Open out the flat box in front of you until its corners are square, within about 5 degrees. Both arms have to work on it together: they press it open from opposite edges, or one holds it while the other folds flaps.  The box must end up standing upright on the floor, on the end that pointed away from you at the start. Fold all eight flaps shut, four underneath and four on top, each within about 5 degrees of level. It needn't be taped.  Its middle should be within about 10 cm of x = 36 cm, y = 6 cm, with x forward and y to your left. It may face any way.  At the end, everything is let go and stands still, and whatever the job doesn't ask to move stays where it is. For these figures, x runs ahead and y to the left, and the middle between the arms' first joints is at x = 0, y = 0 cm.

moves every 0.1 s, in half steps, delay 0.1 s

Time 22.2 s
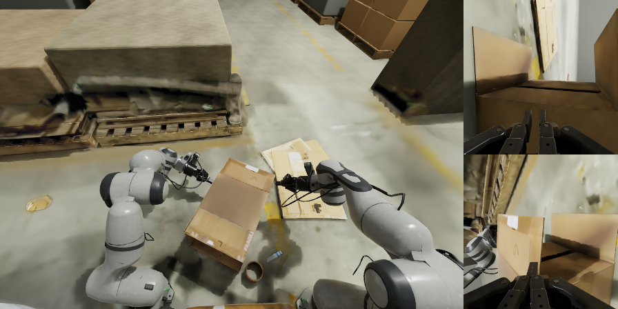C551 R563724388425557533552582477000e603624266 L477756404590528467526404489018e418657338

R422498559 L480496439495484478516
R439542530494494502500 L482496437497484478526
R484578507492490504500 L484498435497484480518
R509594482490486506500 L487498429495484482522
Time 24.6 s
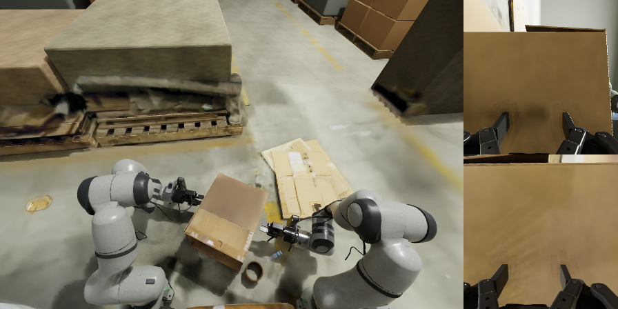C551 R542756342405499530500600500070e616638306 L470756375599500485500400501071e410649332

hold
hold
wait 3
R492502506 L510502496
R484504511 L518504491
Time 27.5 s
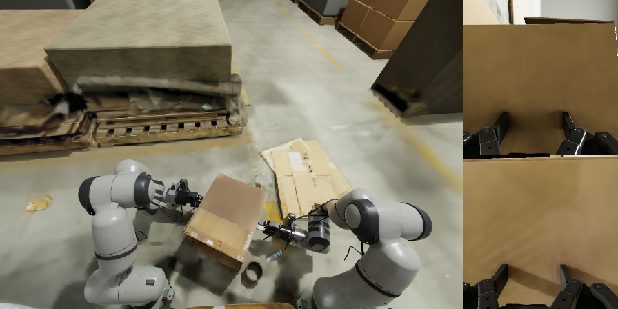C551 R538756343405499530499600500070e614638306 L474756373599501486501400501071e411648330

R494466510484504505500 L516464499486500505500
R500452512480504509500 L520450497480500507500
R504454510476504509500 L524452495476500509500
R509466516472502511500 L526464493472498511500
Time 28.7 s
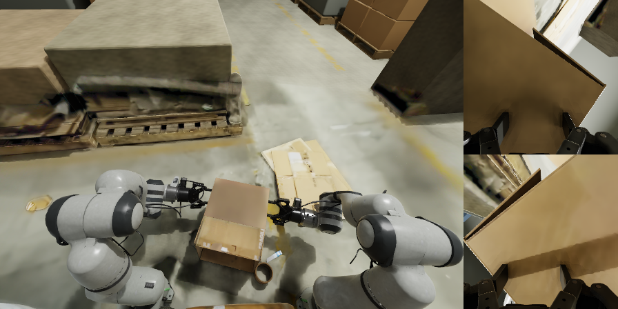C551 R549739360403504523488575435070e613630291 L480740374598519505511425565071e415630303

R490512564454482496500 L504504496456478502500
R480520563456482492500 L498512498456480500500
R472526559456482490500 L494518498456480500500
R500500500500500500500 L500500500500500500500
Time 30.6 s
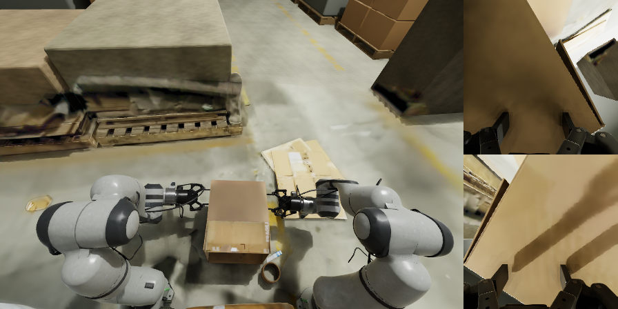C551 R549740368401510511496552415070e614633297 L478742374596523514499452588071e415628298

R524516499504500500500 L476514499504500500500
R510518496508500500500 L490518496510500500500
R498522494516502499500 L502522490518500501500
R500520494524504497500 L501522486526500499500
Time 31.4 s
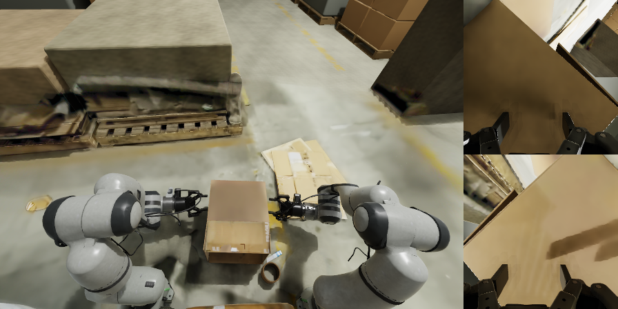C551 R553749365402509518496578438070e617636301 L475749369597517518501424565071e414631304

R499528478566508494500 L497526468570500497500
R501528478574508493500 L497526464578502497500
R501526480564508494500 L497524470568502498500
R501518482552508496500 L497518476554500498500
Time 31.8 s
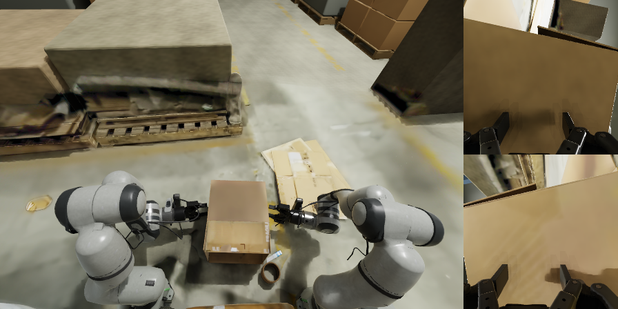C551 R553755361403504526499599484070e619639306 L475754362597504522500402518071e412635314

R500508492526504499500 L498508488528500499500
L496504498506500500500
R502496502 L498498504
R500496500
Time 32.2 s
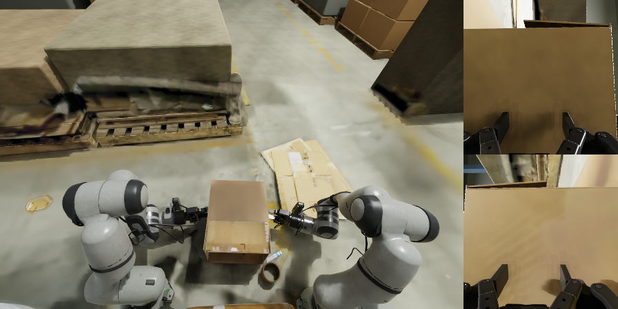C551 R553757359404500528500600500070e621642309 L475756359598499522499400500071e411639320

hold
hold
hold
hold
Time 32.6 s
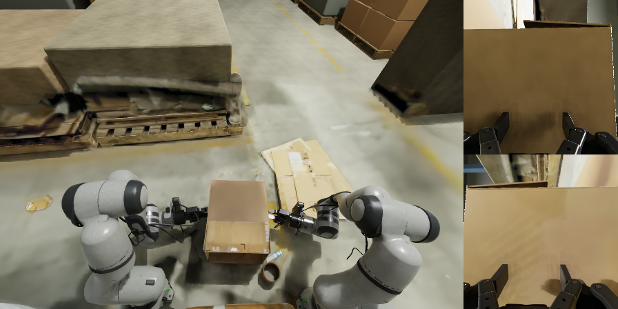C551 R553756359404500528500600500070e621641309 L475756359598500522499400500071e411639319

hold
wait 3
R494500494 L506502496
R486502488500502500500 L510502494
R484502491 L514502495
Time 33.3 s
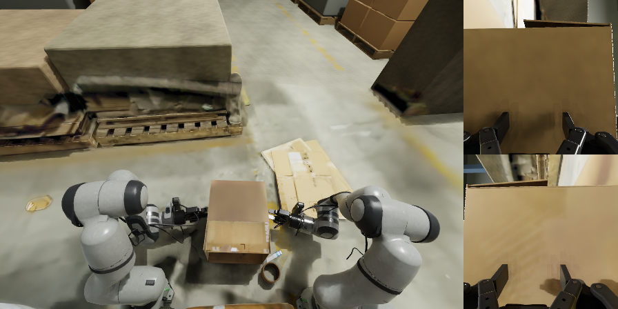C551 R553756358404500528500600500070e621641309 L475756359598500522500400500071e412639319

R486500497 L514502499
R490500504 L512500500
R492502502 L508500500
R492502502 L508500500
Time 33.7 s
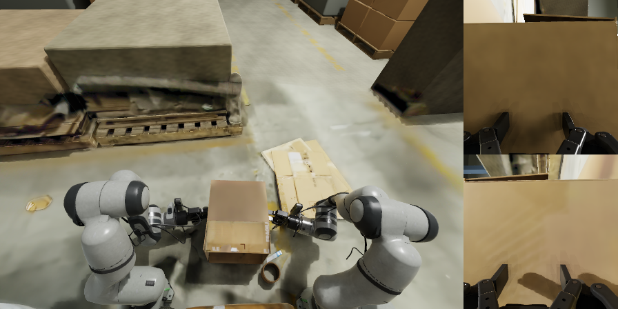C551 R550756357404500529500600500070e620641308 L478756358598500522500400500071e413639319

R492502502 L508500500
R490502502 L510500500
R490502500 L510502500
R488502500 L512502498
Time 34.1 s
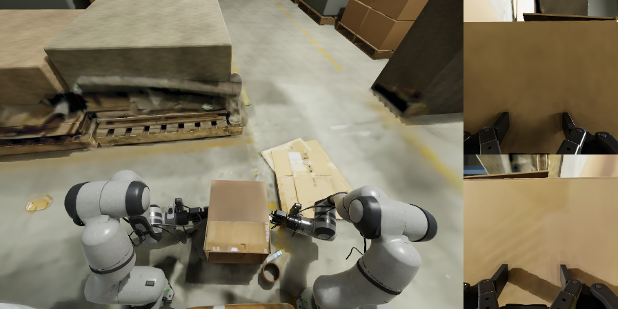C551 R549756358404500529500600500070e619641309 L479756359598500522500400500071e413638319

R486502499 L514502499
R486502499 L514500499
R486502499 L514500499
R486502499 L514502499
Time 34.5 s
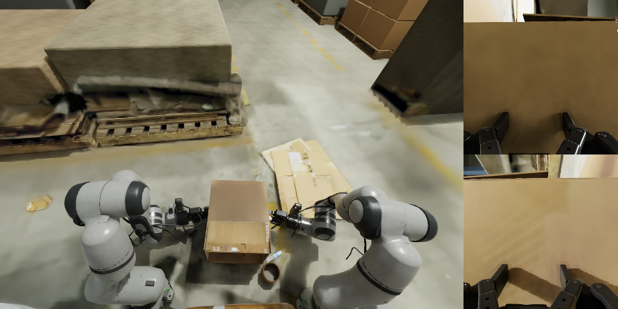C551 R549756358405500530500600500070e619640308 L479756359597500523500400500071e413638318

R486502499 L514500497
R486502499 L514500497
R486502499 L514500497
R486502499 L514500497
R486502499 L514500497
R486502499 L514500497
R486502499 L514500497
R486502499 L514500497
R486502499 L514500497
R486502499 L514500497
R484496505496500500500 L516494503496500500500
R484488511492500500500 L516486509492500502500
R483472521482498499500 L517470519484502501500
R483460527476496499500 L517460527478504499500
R483454537472496501500 L517456539472502499500
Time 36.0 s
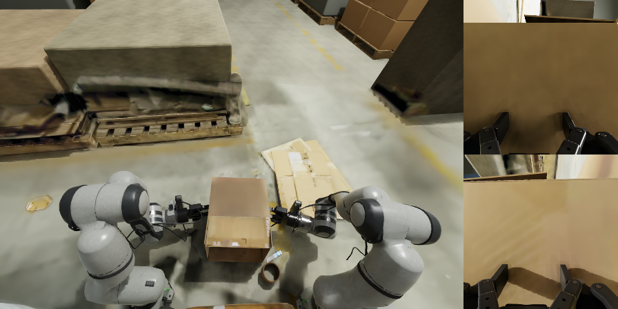C551 R549753362405503531500600490070e617638304 L479753362597503524501400510071e414635313

R482456543468496501500 L516456545468502501500
R484464545468496503500 L518460545468502501500
R484466545470496501500 L519466541468504499500
R483482521484496501500 L517484519482504497500
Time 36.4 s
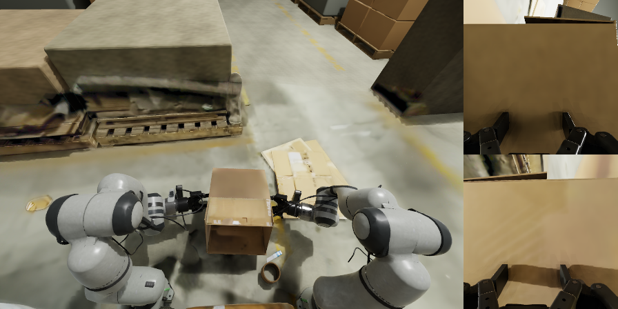C551 R549744372405509530499595468070e613633297 L479744373597509524501405532071e415630304

R482492501 L516494501
R482502489 L516502489
R482500493 L516498493
R482496497 L516496497
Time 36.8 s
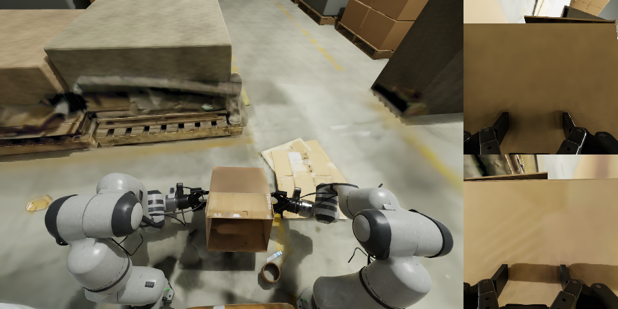C551 R549743373405511529500593463070e613632295 L479743374597510523500407537071e415630303

R482496497 L516496495
R482496497 L516496495
R482496497 L516496495
R482496497 L516496495
R482496497 L516496495
R482496497 L516496495
R482496497 L516496495
R482496497 L516496495
R484492505490496502500 L516492503492502500500
R483486515482494501500 L516486511482502499500
R481482523472492501500 L516480513472498499500
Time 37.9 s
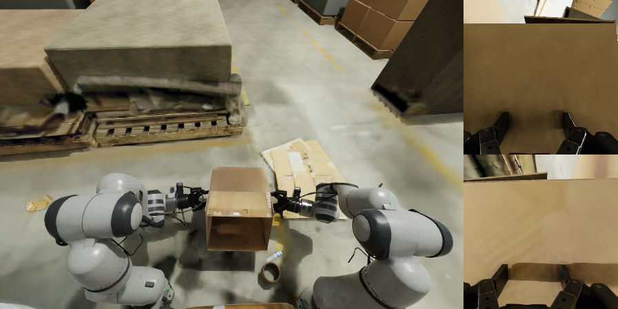C551 R549743375405512528499591459070e613632295 L479743375597511524500409541071e415630302

R481480523464490503500 L514480507466496499500
R477488519460488501500 L512486498460494499500
R477490521458488500500 L510488496458494496500
R473500521456486498500 L506496494458494496500
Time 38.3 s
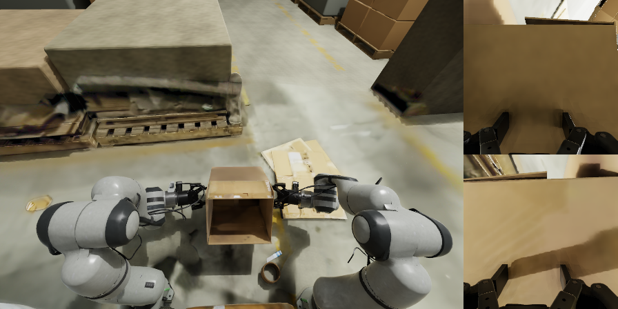C551 R548740380404518519502577436070e612632296 L478740377595517525497423564071e415628297

R469506519456486500500 L504500494456494496500
R463514515456486498500 L501506486456492494500
R462518509456486496500 L497510480458492494500
R458522504458486496500 L493520474458492492500
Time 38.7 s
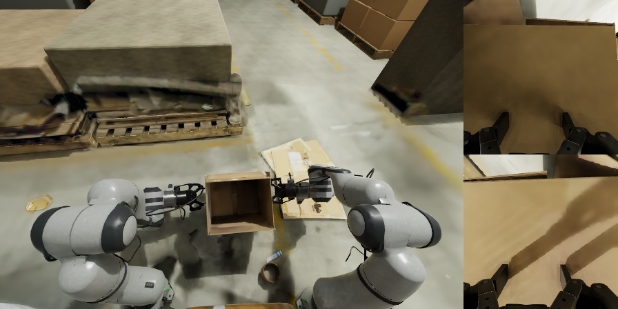C551 R545742383403524505509552415070e612636302 L475742376594523526489448585071e415627294

R456526506458486496500 L493522480458492492500
R458532506460488497500 L493526486462494491500
R458532508462488497500 L494530490464494491500
R460530507466492495500 L496528494468496491500
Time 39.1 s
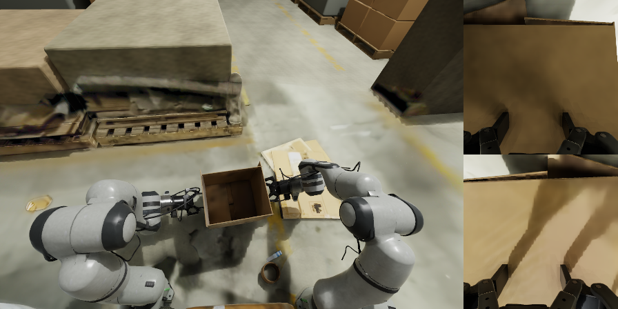C551 R540748385404528490517524404070e612642311 L471749372593527526480476595071e414627295

R464530505470492495500 L498526494470498493500
R468526501476494497500 L502520498476498493500
R470522501480494499500 L502518498480498493500
R478516499488496502500 L508512498490500494500
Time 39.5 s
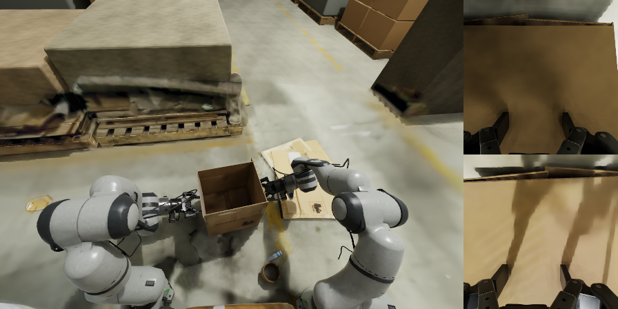C551 R536755386406529481521503402070e611648318 L467755371593529524476497597071e413629301

R484510497 L510506500
R490506498 L508504504
R494506498 L506504502
R498508500 L500506500
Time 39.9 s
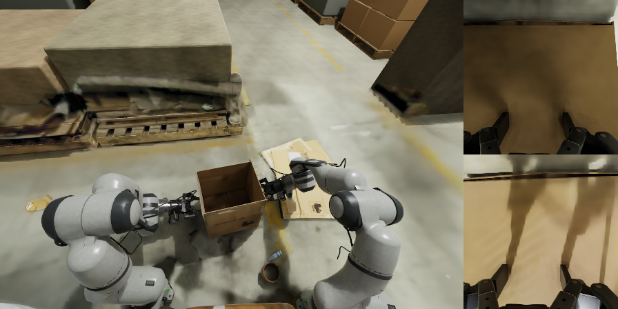C551 R535757387406528479522500402070e611650320 L467758370593528524475500597071e413631304

R502510500 L496506498
R508506502 L490504498
R516504505 L484504497
R512504504 L488502500
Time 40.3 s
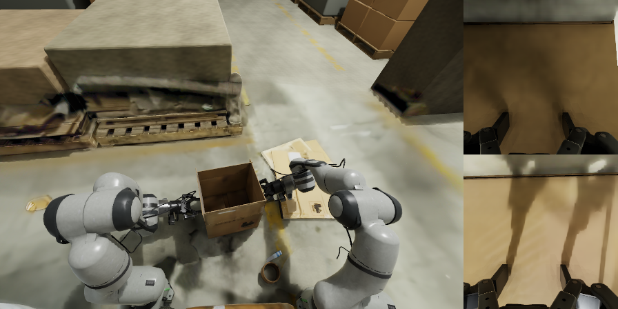C551 R536758387406528478522500403070e611651321 L466759370593528523476500597071e412631306

R506504502 L496502500
R498504500
hold
hold
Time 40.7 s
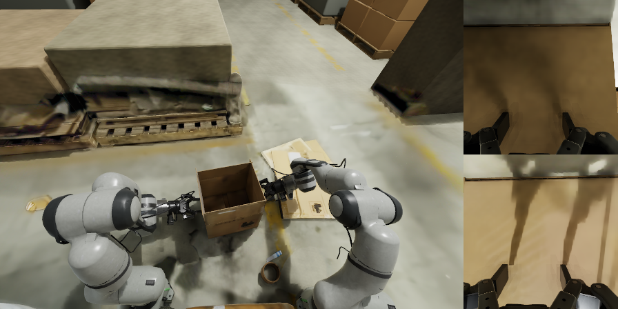C551 R537758387406527478523500403070e611651321 L465759370593528523476500597071e412631306

hold
hold
hold
hold
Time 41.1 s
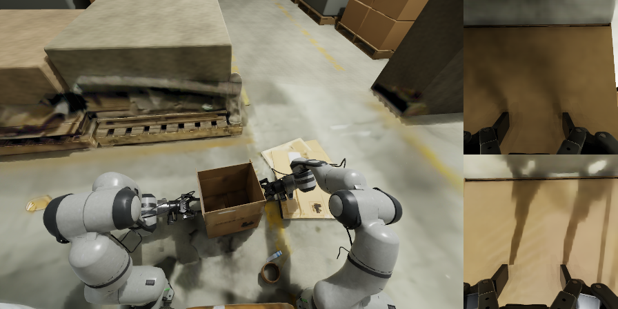C551 R537759387406527478523500403070e612651322 L465759370593528523476500597071e412631306

hold
hold
R522478507500500494485 L478476493500500504481
R542456512502498488485 L458454488498500510481
R542430508505500484472 L460414491493498528460
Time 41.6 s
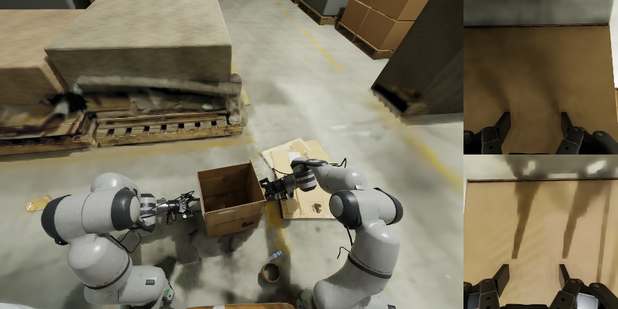C551 R540757388407530478523500403063e612650320 L462757370593529523477500597062e412630301

R526422495503500484482 L482396493488500542470
R511422476503500482469 L502384502486500558460
R511416472503500480477 L500388506482498565469
R510400458505500478471 L498388512484498555473e527522375
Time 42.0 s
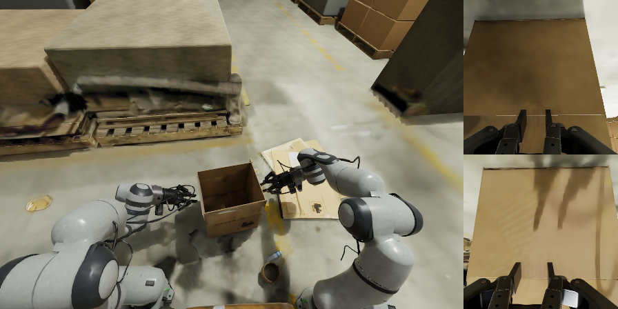C551 R545740387412542479524500403033e610639307 L458736369579558519477499597023e415625264

R506394450505500476480 L501376516488498542483e525520417
R502408452505502478476 L515364517493498520493
R500426458505502482481 L532370511
R501470476500500492491 L565420532
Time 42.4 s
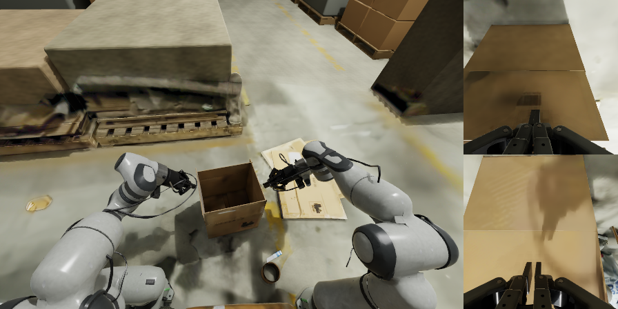C551 R546720379419556481523501403004e606628286 L461709373562577516476500597000e419628248

R500494492 L588470547
R500506500 L572550563
R500500502 L538578569
R500494500 L502548556
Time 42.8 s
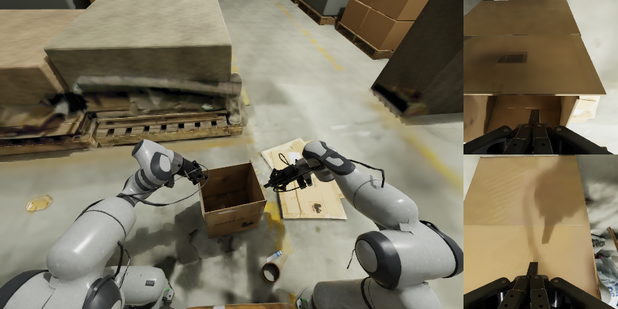C551 R546718377421558481524500403000e606627282 L475708383562577515476501597000e420626257

R500496498 L500502544
L495486536
L489496540
L493502534
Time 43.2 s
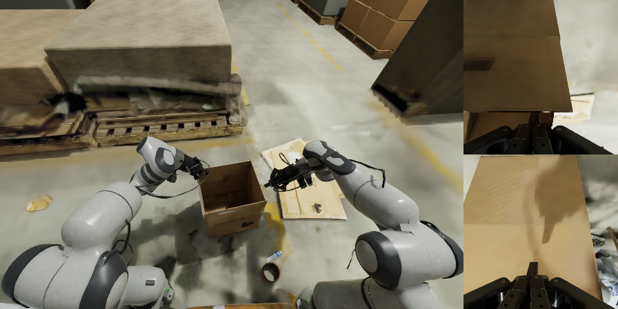C551 R546717377421558481524500403000e606627281 L474711392562577516476500597000e420624268

L497502522
L500504508
L500504504
L496478488
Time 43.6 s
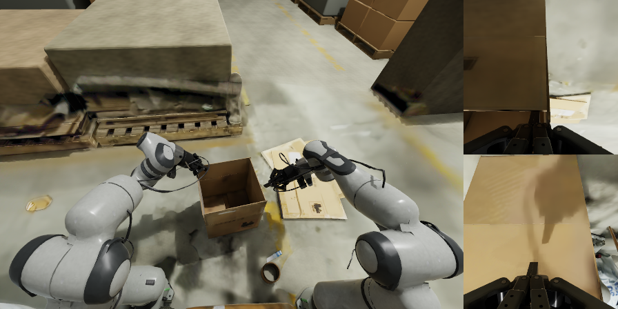C551 R546717377421558481524500403000e606627281 L473710397563577516476500597000e419624272

L495454470
L478446443
L463462425
L441490420
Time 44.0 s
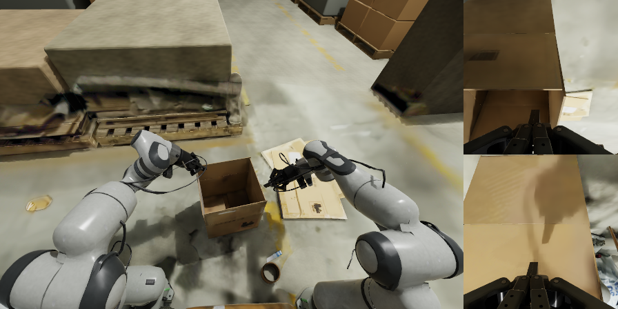C551 R546717377421558481524500403000e606627281 L470703390562577515476500597000e419625264

L431496423
L450534436505500484500
L478564445509500470500
L497586466509500462500
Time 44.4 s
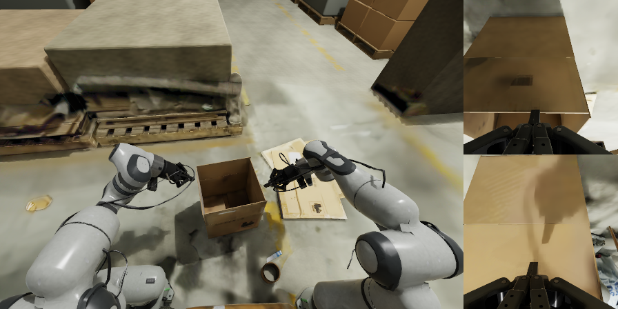C551 R546717377421558481524500403000e606627281 L459705375567572516476500597000e418627250

L501576480509500464500
R474500493 L528534505507500480500
R446500486500500498500 L556510514
R417512479502502488500 L589498523500498512500
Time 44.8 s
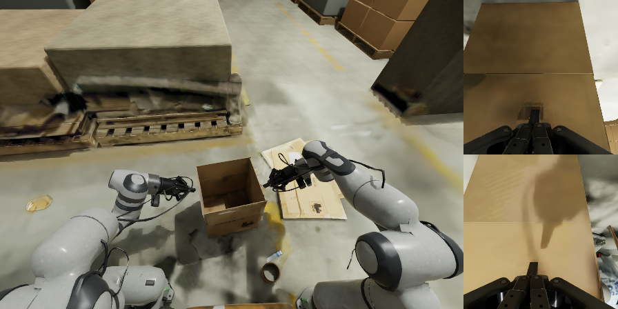C551 R543717376420557480524500403000e605627281 L461719372580558519477500597000e415626254

R405522479505502480500 L595518523495498518500
R415542481507500478500 L587544525493498520500
R428560485505500478500 L575554525495498520500
R458568492503502482500 L547562518495498518500
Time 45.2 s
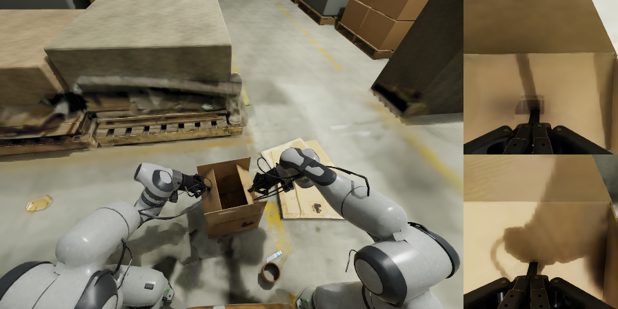C551 R525723371429568483523500403000e601626278 L479724376571568517477500597000e417625260

R468564497503500484500 L536558509495498516500
R486548499503500486500 L516544507498498512500
R492536502502500490500 L510534504500498508500
R496522502 L504518502
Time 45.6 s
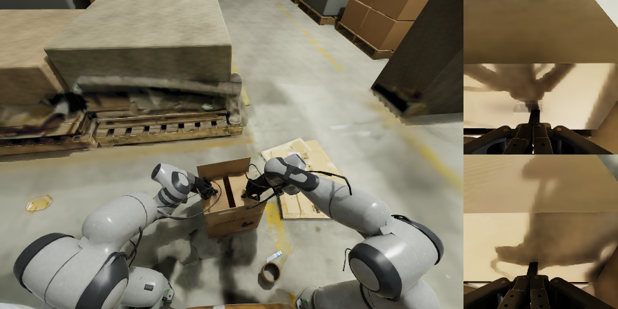C551 R519735370436575485523500403000e598627281 L485736378564576515477500597000e420624270

R498516500500500496500 L502512502500500502500
R498508502 L502504502
hold
hold
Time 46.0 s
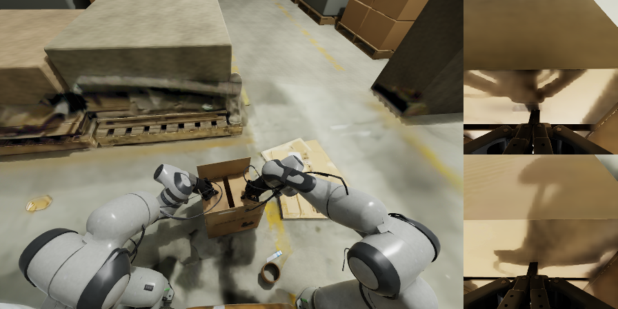C551 R519737370438577486523500403000e598627282 L486738378563576515477499597000e421624272

hold
hold
hold
hold
hold
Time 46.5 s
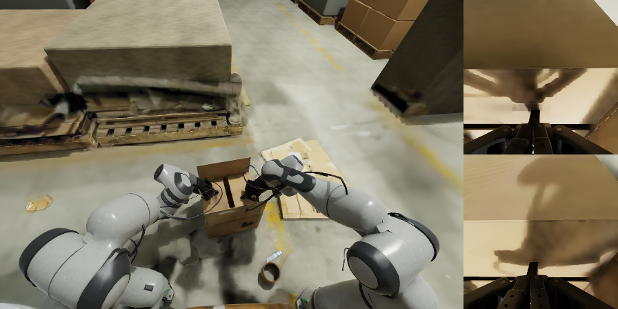C551 R518737370438577485523500403000e598627282 L486738378562577515477499597000e421624271

hold
R526478499500498494500 L474478499
R552456500503498486500 L450454498
R582424495503500478500 L418426495
R592414489505500474500 L408418497
R589420483505500480500 L412422505496502500500
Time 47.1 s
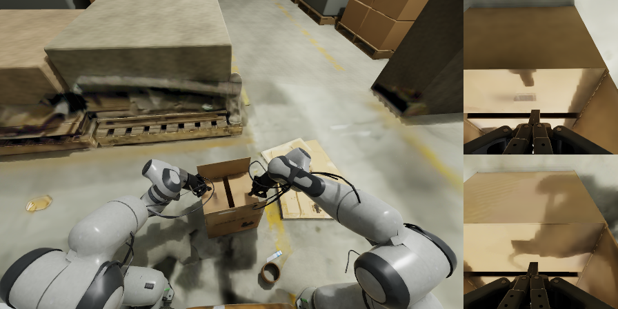C551 R530727371447584487523500403000e600626273 L474727379563576516476499597000e419625264

R581426481506502490500 L421426513494504500500
R572432437508504496500 L430432559488510502500
R568432394512506496500 L432432600480514501500
R536454377512506498500 L460456619476518501500
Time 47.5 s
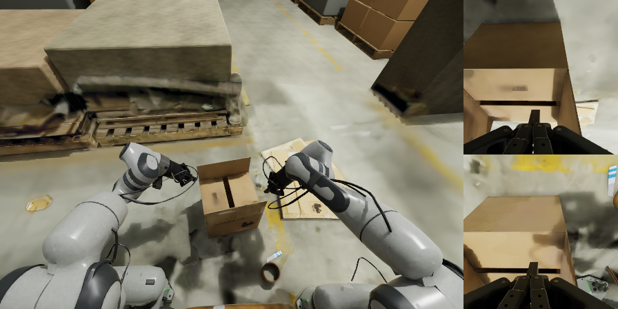C551 R547711363454589493521503402000e602625254 L458711386563577510479504598000e417625264

R508476392510506500500 L486476608480518499500
R439518422506502502500 L559506574486512499500
R386532438508502504500 L608526558488510498500
R402528510504502502500 L594526491494504500500
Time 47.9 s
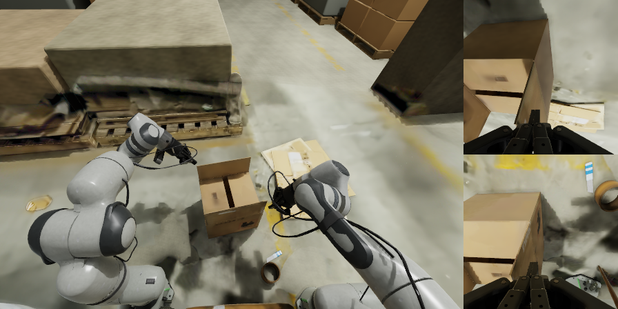C551 R543708342454589500519509402000e603631229 L461709405564577493490517598000e415626291

R459510579 L540506437502498500500
R490510618492498502500 L500500394510492502500
R478528603490494500500 L516520395514488503500
R473546577494494498500 L529558417514488503500
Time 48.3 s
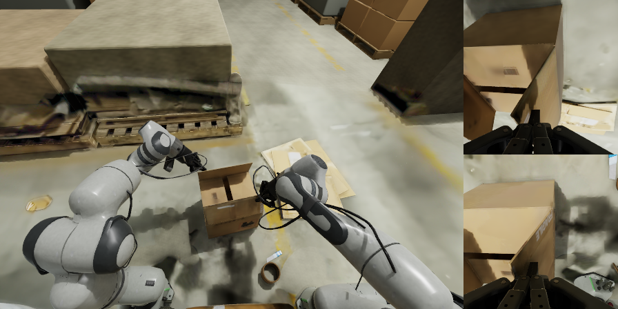C551 R533713356454589498519508402000e600626245 L471712393563578496488515598000e417625283

R479554571494496498500 L521568425514490503500
R488576558492496498500 L512578442514490503500
R488586548492496500500 L510586454516488503500
R493568524 L507572476512492500500
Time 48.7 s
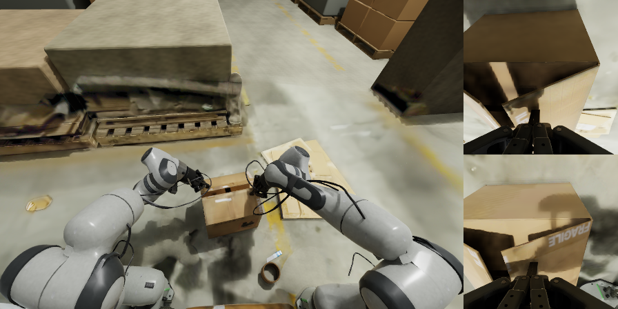C551 R529727370456589492522502402000e599625268 L475726378561579508480505598000e419624267

R498544510498498500500 L504548488508494500500
R498520500 L502520502
R500516500 L500520502
R500510502 L500510500
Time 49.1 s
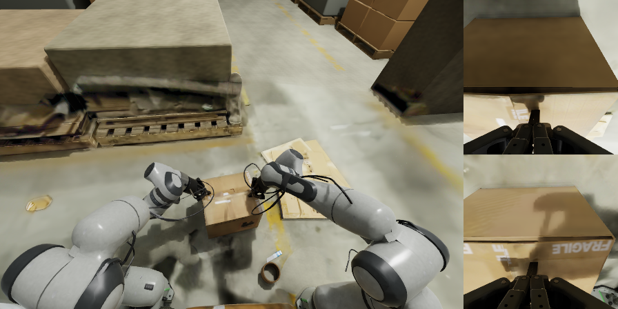C551 R529736372456589489523500403000e598626277 L476736376560579514476501597000e419624266

hold
hold
hold
hold
R512466502500500500514 L494472500502500500514
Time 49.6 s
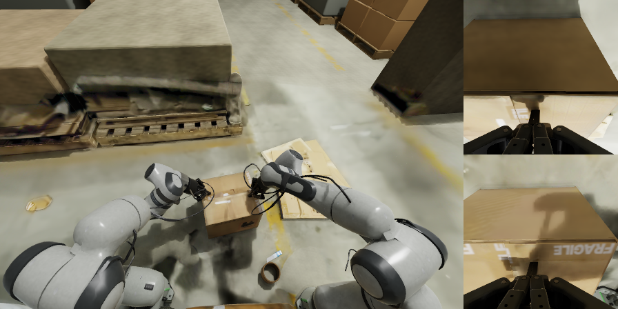C551 R529737372456589489523500403000e598626277 L476737376560579514476500597000e419625266

R526432507500500500506 L486444497502500500509
R556436490500492500512 L464414489500500500530
R575470473498484498500 L447406484498500500521
R594504435498464498512 L423412479498500502540
